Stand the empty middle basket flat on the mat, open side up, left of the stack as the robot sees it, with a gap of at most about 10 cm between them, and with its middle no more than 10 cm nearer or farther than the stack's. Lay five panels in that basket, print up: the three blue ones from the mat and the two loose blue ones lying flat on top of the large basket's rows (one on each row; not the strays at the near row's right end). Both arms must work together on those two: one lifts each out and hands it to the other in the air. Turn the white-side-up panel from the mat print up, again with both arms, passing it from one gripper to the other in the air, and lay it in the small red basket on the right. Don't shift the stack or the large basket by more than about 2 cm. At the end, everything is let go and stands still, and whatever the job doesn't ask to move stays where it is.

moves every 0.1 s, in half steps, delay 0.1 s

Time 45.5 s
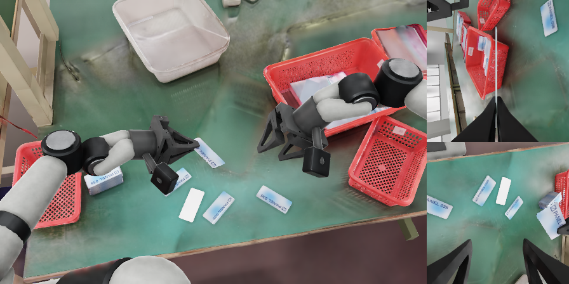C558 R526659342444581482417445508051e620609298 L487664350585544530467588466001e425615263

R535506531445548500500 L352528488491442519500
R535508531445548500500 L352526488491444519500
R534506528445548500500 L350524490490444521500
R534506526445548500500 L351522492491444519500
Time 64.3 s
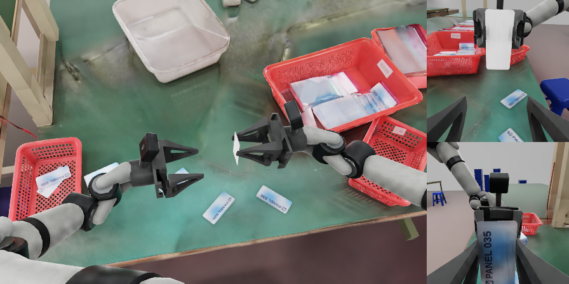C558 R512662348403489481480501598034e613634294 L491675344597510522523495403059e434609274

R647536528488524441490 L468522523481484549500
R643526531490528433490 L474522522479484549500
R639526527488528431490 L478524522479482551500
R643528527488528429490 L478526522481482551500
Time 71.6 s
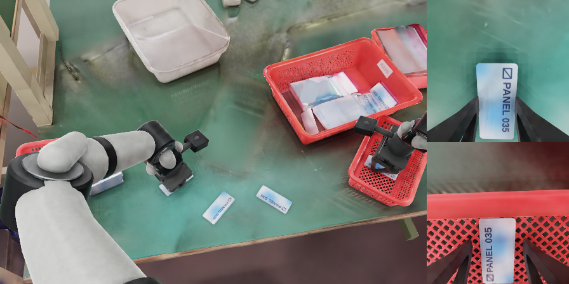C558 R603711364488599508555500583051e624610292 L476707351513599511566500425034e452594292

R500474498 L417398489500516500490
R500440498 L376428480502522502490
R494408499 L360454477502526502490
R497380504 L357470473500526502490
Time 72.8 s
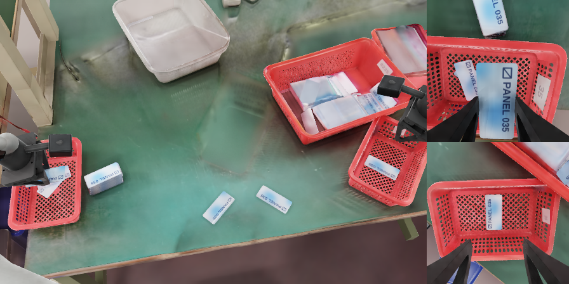C558 R604675366488599510555498584051e627589285 L405685340516599507521504402034e436587274

R495498493 L503616484494504497490
R495498495 L516592499
R493498495 L512568502
R495498495 L504542501
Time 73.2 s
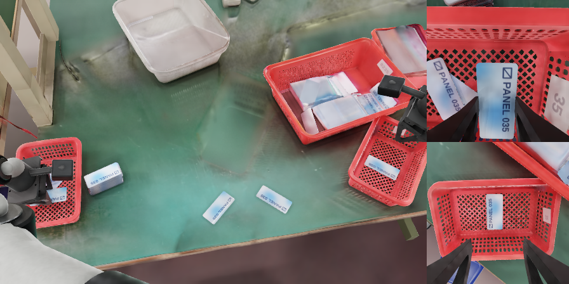C558 R604675365488599509555499584051e627588285 L403704338517599503517500402034e438603281

R496500497 L500528500
L502514500
L506506503
L504500503
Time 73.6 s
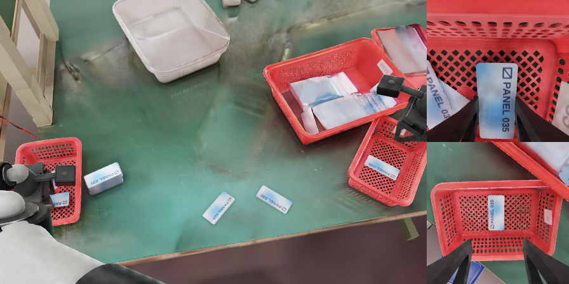C558 R604675365488599509555499584051e627588285 L402709337517599503518500402034e440608283

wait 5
L500498502500500500519
L500498500500500500519
L500500500500500500517
hold
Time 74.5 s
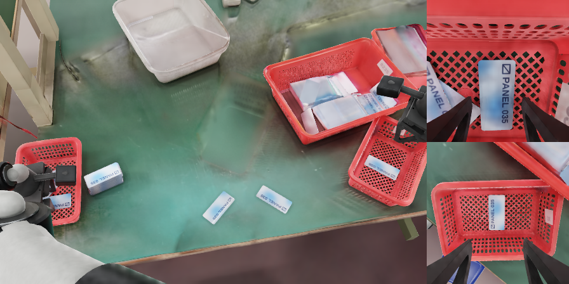C558 R604675365488599509555499584051e627588285 L402709338517599503518500402050e440608283

hold
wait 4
L500486500
L500474500
L497436504
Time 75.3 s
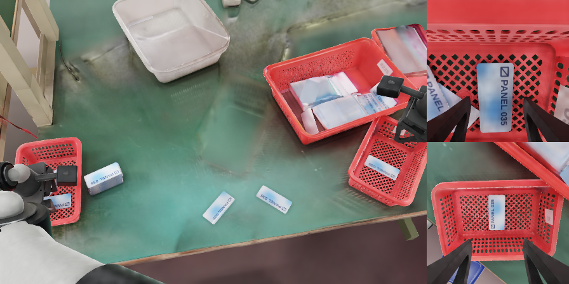C558 R604675365488599509555499584051e627588285 L403708337517598503517500401051e439606282

L491408503
L502390502502508502509
L514388500502516502509
L553426499504538503506
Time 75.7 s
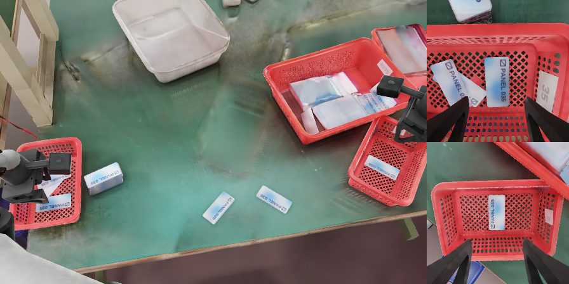C558 R604675365488599509555499584051e627588285 L405692338517598503513500401057e436593277

L579458500506558503500
L600492497506570503500
L608508499506572503500
L611510503508572503500
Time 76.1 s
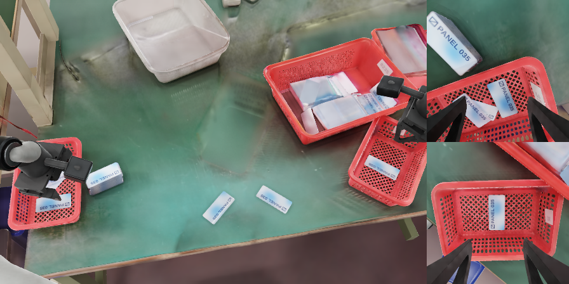C558 R604675365488599509555499584051e627588285 L420686336515599499473503404060e437584273

L611510503506574503500
L609510501506574503500
L609510501506574503500
L612512499506574501500
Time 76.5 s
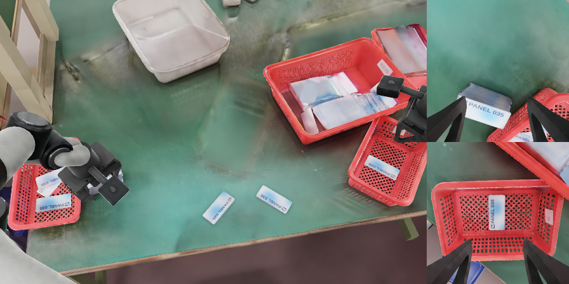C558 R604675365488599509555499584051e627588285 L441689336511599496429505429060e440582277

L612512499506574503500
L610514497506574503500
L613512496504574503500
L610512497504574503500
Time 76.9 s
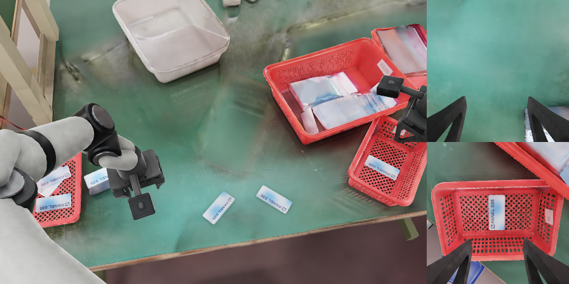C558 R604675365488599509555499584051e627588285 L462692336507600496404505474060e446581283

L614512500506574503500
L616512500506574503500
L614514496506574503500
L609522495504570501500
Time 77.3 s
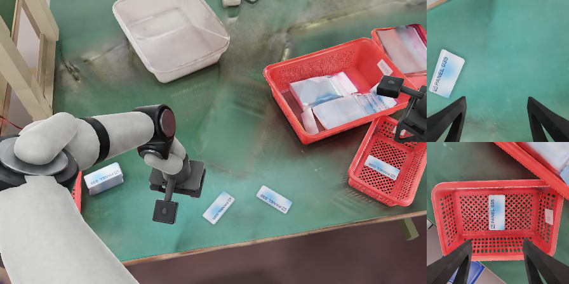C558 R604675365488599509555499584051e627588285 L483694336501600498403502525060e454583291

L603532492502566500500
L575550489500546502500
L552562491500528500500
L521552496500512500500
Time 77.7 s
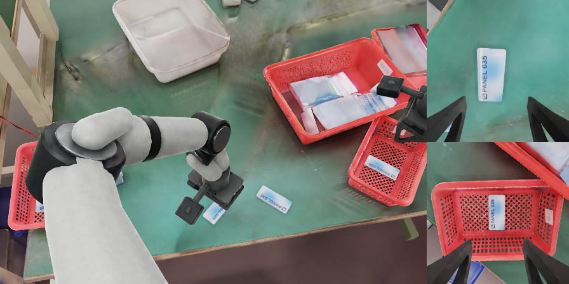C558 R604675365488599509555499584051e627588285 L501701336500600500420500560060e462589298

L505538497
L498518500
L500510500
L502504498
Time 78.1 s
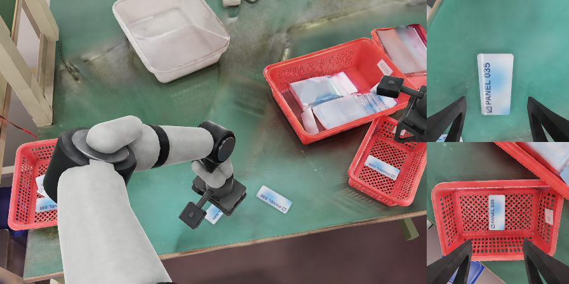C558 R604675365488599509555499584051e627588285 L502707335500600500422500563060e464594299

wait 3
L500506498
L500510498
L500512500
L500510500
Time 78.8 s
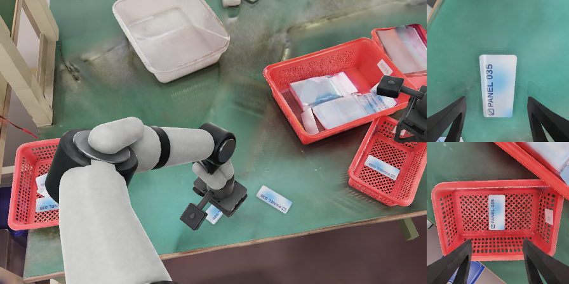C558 R604675365488599509555499584051e627588285 L502708335500600499422500563060e464595300

L500508500
L502510500
L500510502
L500510500
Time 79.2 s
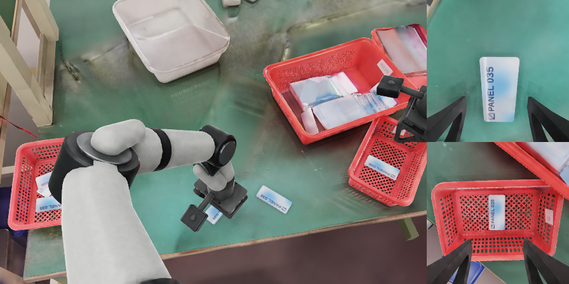C558 R604675365488599509555499584051e627588285 L503710335500600499422501563060e465596300

L500508502
L498506502
L498506502
L498506502
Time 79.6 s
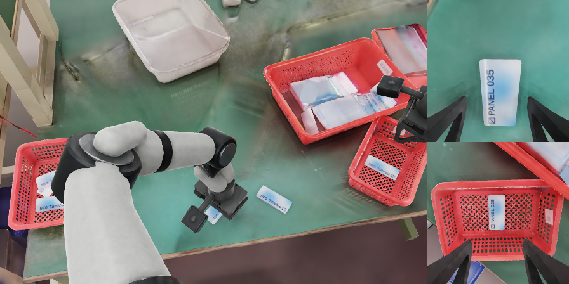C558 R604675365488599509555499584051e627588285 L503711335500600499422501563060e465597300

L498506502
L500506500
L500506502
L500506500
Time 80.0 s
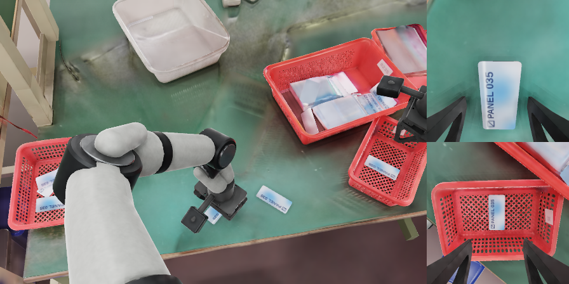C558 R604675365488599509555499584051e627588285 L503712335500600499422501563060e465598300

L498504502
L500500500
hold
L500498500
L500496498
L498494498
L498496500
hold
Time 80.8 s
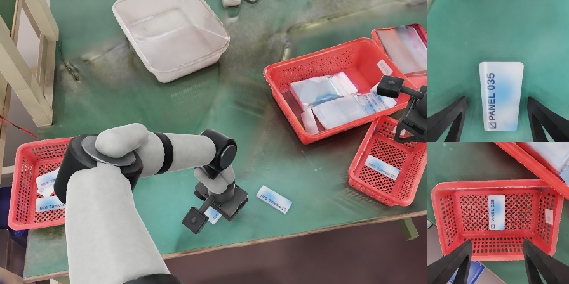C558 R604675365488599509555499584051e627588285 L503713334500600499422501563060e465598300

L498502502500498500495
L498506502500498500495
L498504502500498500489
L498504500500498500492
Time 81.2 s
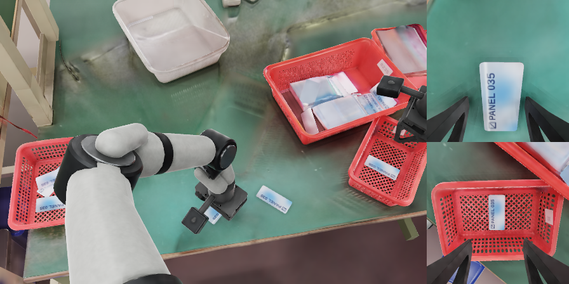C558 R604675365488599509555499584051e627588285 L503713335500600499422500563053e465598300

hold
L500504498
L500504498
L500504498
L500504498500498500460
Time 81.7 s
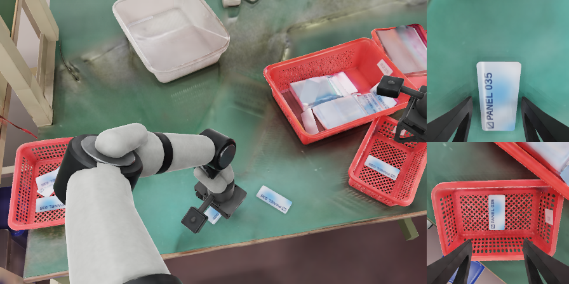C558 R604675365488599509555499584051e627588285 L502713335500600499422500563048e465598300

L501504496500498500460
L499504496500498500466
L499504496500500500467
L500504498500500500467
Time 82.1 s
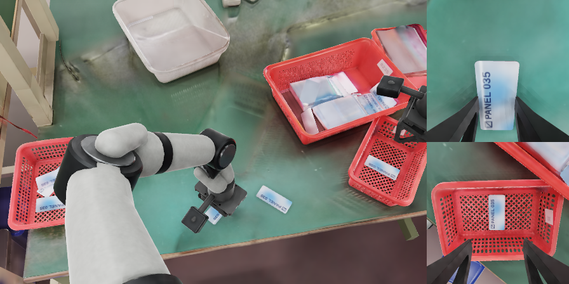C558 R604675365488599509555499584051e627588285 L503712335500600500422500562035e465598300

L500504498
L501504496
L501504496
L499504496
L501504496
L501504496
L501504496
L501504496
L501504496
L501504496
L499492496
L499478496
L496442497500496500490
L489412506502494500490
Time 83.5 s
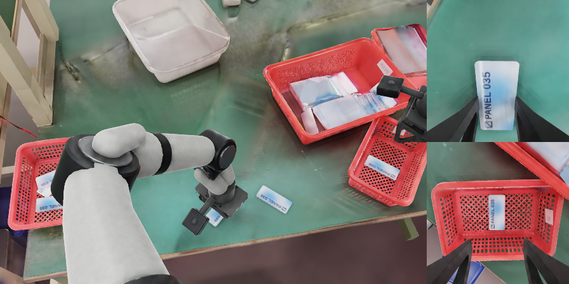C558 R604675365488599509555499584051e627588285 L503711333501600499422501562035e463597299

L452400516502472502490
L420408514502452502490
L390438511501436504490
L384460510502430502490
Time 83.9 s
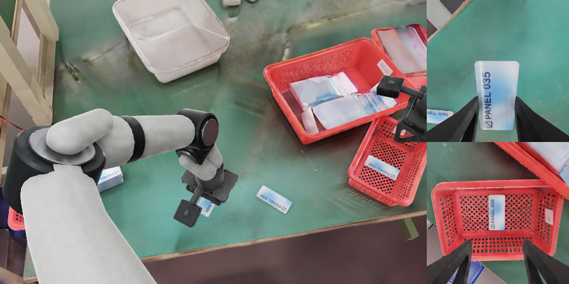C558 R604675365488599509555499584051e627588285 L494695334501600498410502543035e456585293

L385476508502426500490
L383480506502426502490
L381480505502426502490
L381480509502426502490
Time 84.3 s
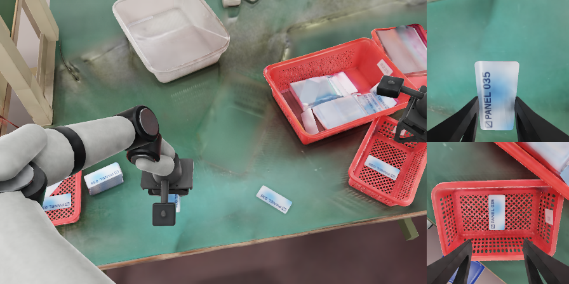C558 R604675365488599509555499584051e627588285 L473691335502600498400502493035e446581283

L379480509502426502490
L383482506502426502490
L386482504502426500490
L388484502500426500490
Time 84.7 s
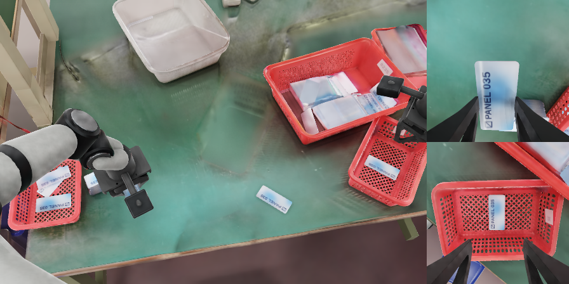C558 R604675365488599509555499584051e627588285 L451688336501600499417500445035e439579275

L386484504500426500490
L388484502500426500490
L388484502500426500490
L388486501500428500490
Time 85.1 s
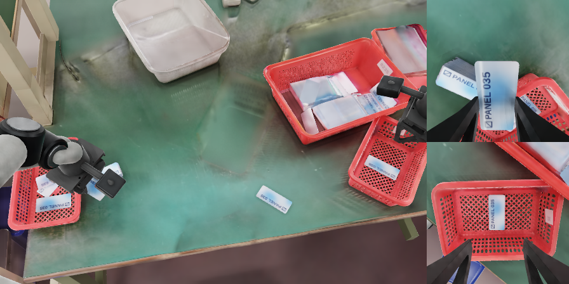C558 R604675365488599509555499584051e627588285 L429685337501600500455500411035e435580269

L392494501500430500490
L395502498500430500490
L417532498500444500490
L435560499500456500490
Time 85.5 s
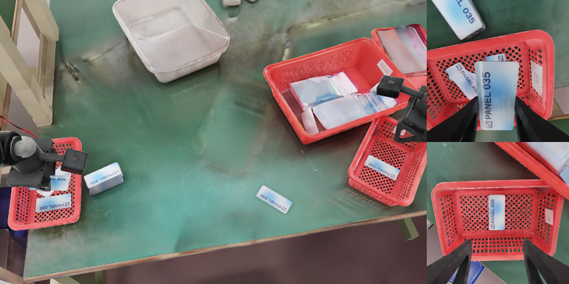C558 R604675365488599509555499584051e627588285 L407685338500600501502501400035e433585269

L472590497498478498490
L504604503501494496490
L511588504
L509566504
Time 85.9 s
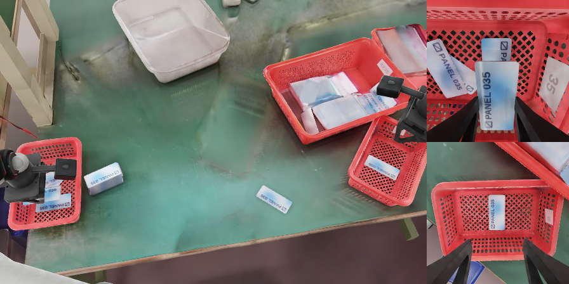C558 R604675365488599509555499584051e627588285 L400701337500600500518500402035e433595274

L503538505
L503524507
L503510509
L503500507
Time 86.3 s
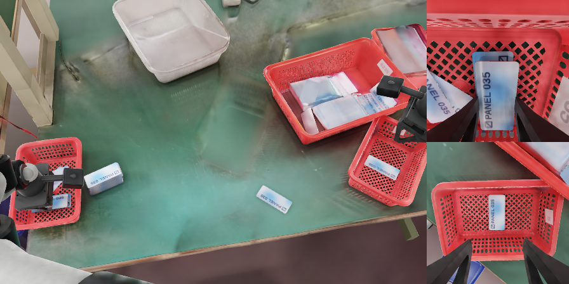C558 R604675365488599509555499584051e627588285 L400709336500600499518499402035e434602277

L501494508
L501494508
L501494508
L501494508
L499494506
L499496504
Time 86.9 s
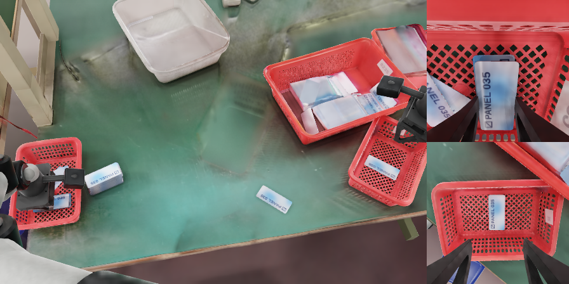C558 R604675365488599509555499584051e627588285 L401710337500600500517500402035e435603277

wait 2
L500498502500500500518
L500498502500500500518
L500498500500500500517
hold
L500486500
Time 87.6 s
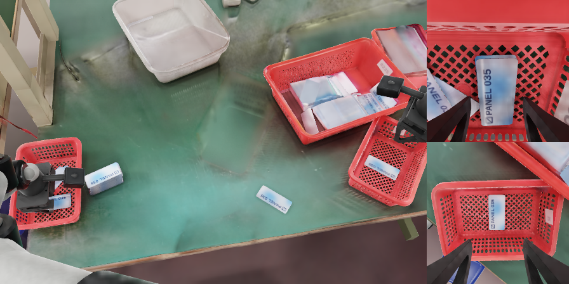C558 R604675365488599509555499584051e627588285 L401710337501600500517500402051e434602277

L500474500
L498440500
L496414497
L516388501500502502509
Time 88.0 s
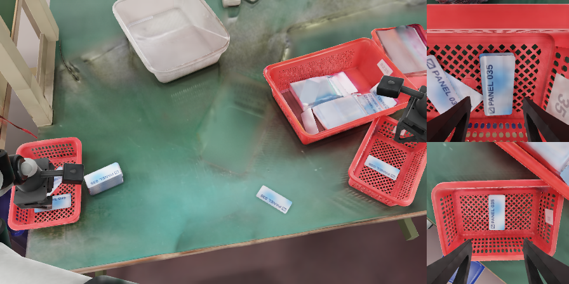C558 R604675365488599509555499584051e627588285 L402702337501600500516500401051e433597274

L538380503500504502509
L589426504500514500506
L621470505502520500500
L646510500500524498500
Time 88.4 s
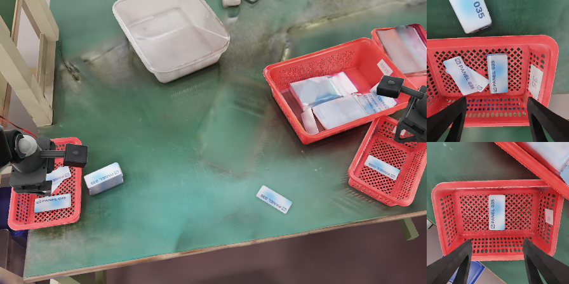C558 R604675365488599509555499584051e627588285 L413684338499600500510500401059e433583267

L646514501500522498500
L643510507500522500500
L645510507500524500500
L646514503500524500500
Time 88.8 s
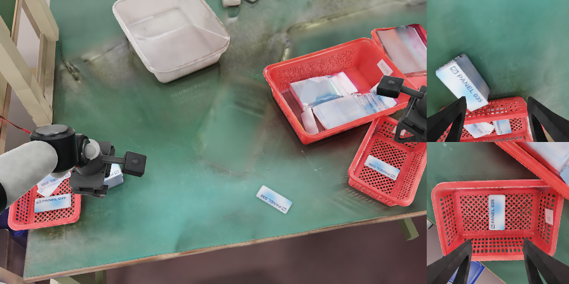C558 R604675365488599509555499584051e627588285 L442687338500600500495500400059e435580269

L646516503500524500500
L648516502500526500500
L650516502500526500500
L651518498498524500500
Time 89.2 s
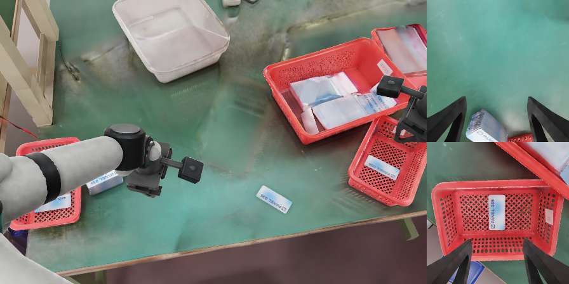C558 R604675365488599509555499584051e627588285 L470689340500600500479500402059e440582278

L651520498498524500500
L655520497498526498500
L653520495498526498500
L652520492496524499500
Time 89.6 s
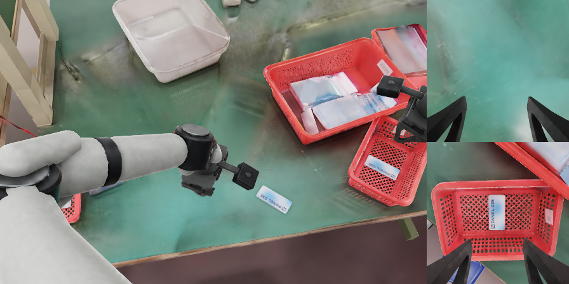C558 R604675365488599509555499584051e627588285 L498692341500600501463501407059e450588289

L651520494496524499500
L639528496498522500500
L627536494498520500500
L587552491496514499500
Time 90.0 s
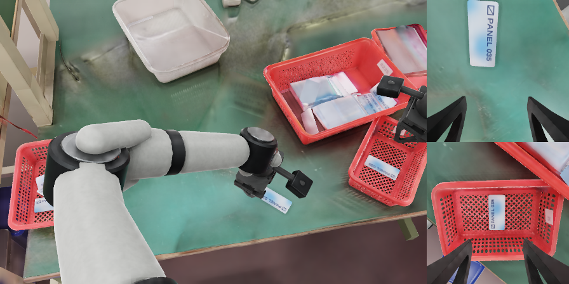C558 R604675365488599509555499584051e627588285 L526696342500600501448501414059e464596300

L556560492498508500500
L522552492
L506540489
L503520494
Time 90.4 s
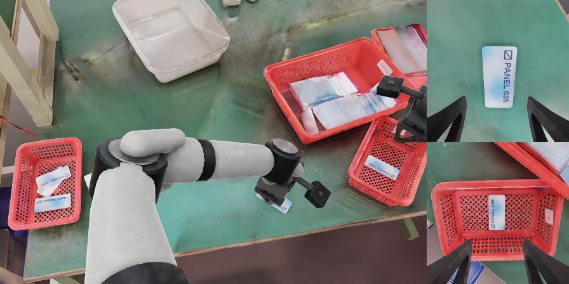C558 R604675365488599509555499584051e627588285 L535705341500600500444500417059e472605303

L501510496
L503504496
L503504496
L501504496
L501504496
L501502496
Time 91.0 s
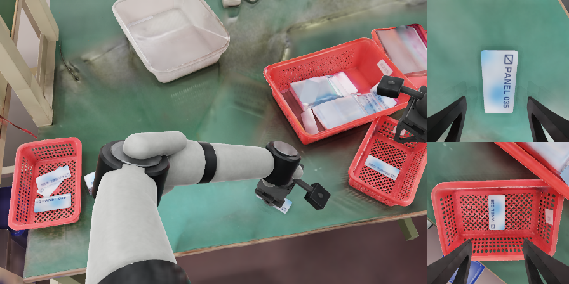C558 R604675365488599509555499584051e627588285 L535707341500600500444500417059e472607303

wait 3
L500504498
L500508498
L500510498
L500510500
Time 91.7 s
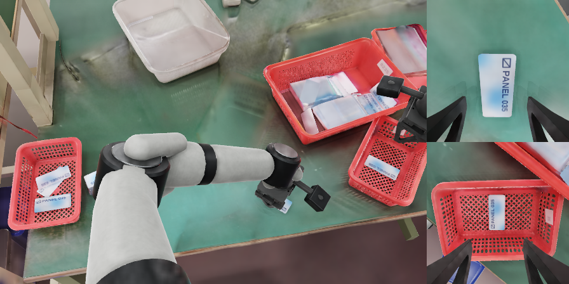C558 R604675365488599509555499584051e627588285 L536708340500600500444500417059e473607303

L500510500
L500510498
L500510500
L500508500
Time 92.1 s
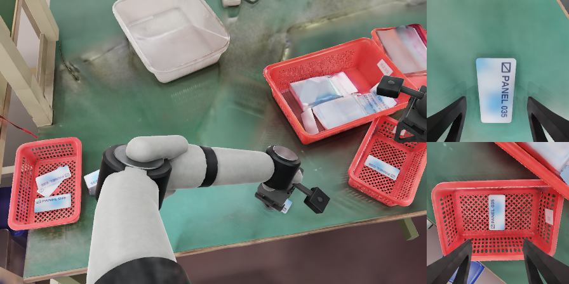C558 R604675365488599509555499584051e627588285 L536710340500600500444500417059e473609303

L500508500
L500506500
L500506502
L500506502
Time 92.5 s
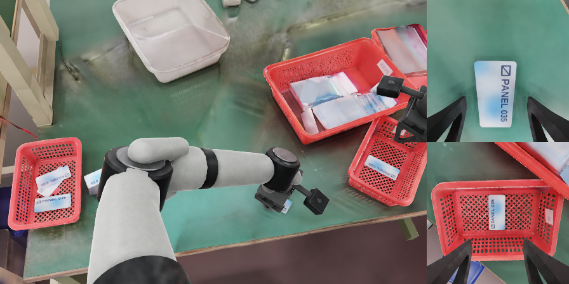C558 R604675365488599509555499584051e627588285 L536711340500600500444500417059e473610303

L500506500
L500506500
L500504502
L500504502
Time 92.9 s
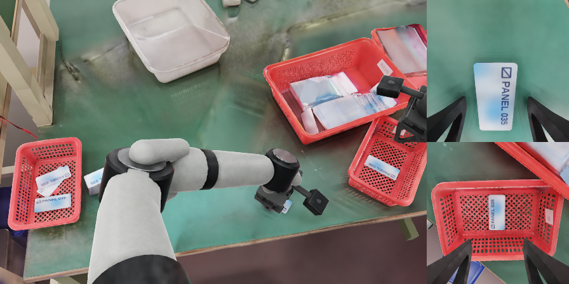C558 R604675365488599509555499584051e627588285 L536712340500600500444500417059e474610303

L500504500
L500500500
hold
L500498500
L498496498
L498496498
L498496498
L496498501
